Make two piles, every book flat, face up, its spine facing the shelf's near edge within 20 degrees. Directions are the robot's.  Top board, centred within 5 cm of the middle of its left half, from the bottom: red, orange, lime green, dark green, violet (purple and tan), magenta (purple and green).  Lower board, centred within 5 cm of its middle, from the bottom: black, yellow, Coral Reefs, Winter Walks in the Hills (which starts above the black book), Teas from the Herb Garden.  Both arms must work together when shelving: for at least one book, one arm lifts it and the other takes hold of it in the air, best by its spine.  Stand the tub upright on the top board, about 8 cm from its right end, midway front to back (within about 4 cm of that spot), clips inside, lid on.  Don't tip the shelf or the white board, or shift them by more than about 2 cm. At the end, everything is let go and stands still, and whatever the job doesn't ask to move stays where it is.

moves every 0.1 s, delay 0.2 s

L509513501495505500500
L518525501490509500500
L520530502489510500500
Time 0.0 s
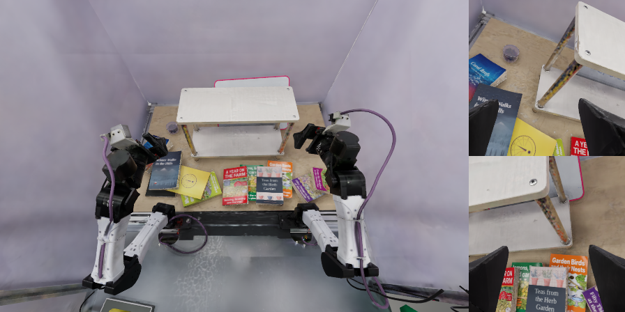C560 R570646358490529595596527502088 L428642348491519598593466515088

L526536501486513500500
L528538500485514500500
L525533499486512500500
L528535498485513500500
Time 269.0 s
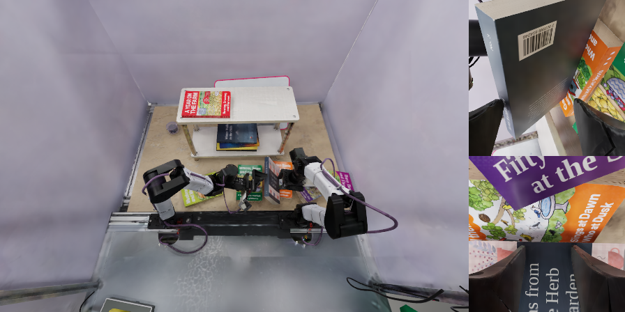C560 R559725338491600504493503400049 L538707336595529494470595492077

R504504494498500497500 L503482506504499494500
R502502496 L504481505505499493500
R501502496 L503482505505499493500
R501501497 L503482505504499494500
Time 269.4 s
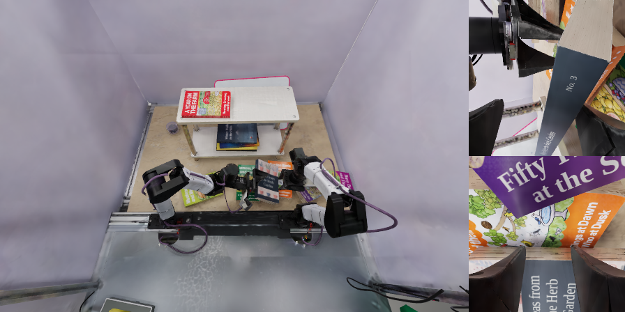C560 R561726338494600503493502400049 L538707336595530495470595491077

R500501497 L503486504504500495500
L502491503503500497500
L501498501
L499505499
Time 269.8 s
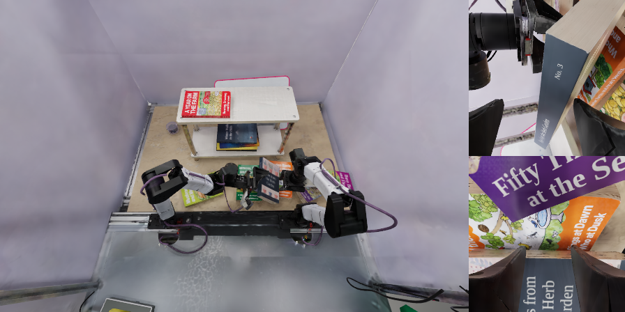C560 R561726337495600501493501400049 L539702337597523496476597495077

L498508499
L498509499499500503500
L498509499498500503500
L498509499498500503500
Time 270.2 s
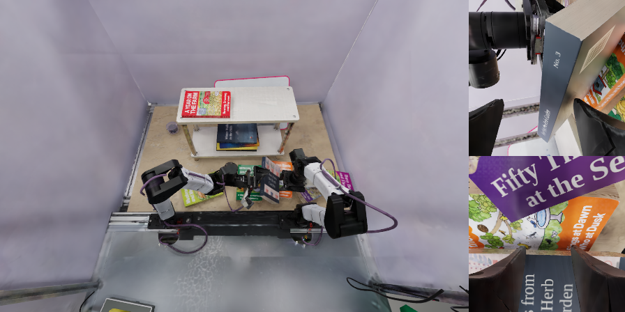C560 R561726337495600502493502400049 L539700337597522497478597496077

L498509499498500503500
L498508499498500503500
L498508498498500503500
L498508499
L498507499
L499507499
L499505499
L499504499
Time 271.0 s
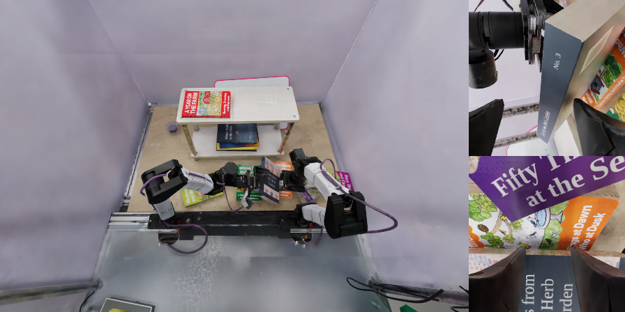C560 R561726337495600502493502400049 L539701337597523497477597496077

L499503500
hold
hold
hold
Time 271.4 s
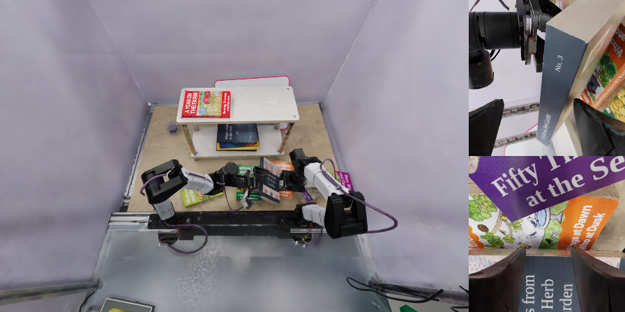C560 R561726337495600502493502400049 L539702337597525497475597495077

R512494498499501498500
R524488496498501495500
R533482494498501493500 L500503499501501506494
R535479495499498492500 L500506499502501512494
R530480497500496491500 L500506499503501514495
R521487497499495493500 L502499501506501517492
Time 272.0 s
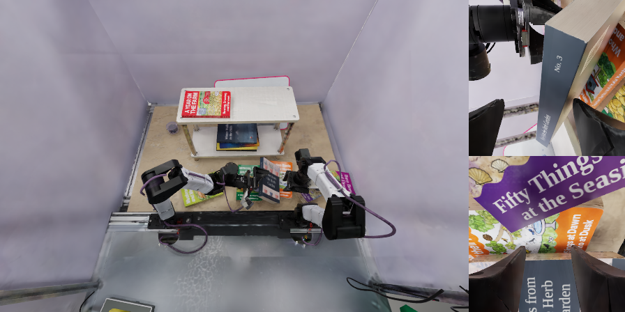C560 R567724336497600500487500401049 L539704337596527496472596495074

R512492498499494495500 L504495501508501519493
R508494501499495496500 L504494500509502522489
R507494503501496496500 L503496499510502523493
R506494505501497496500 L500501499509502525488
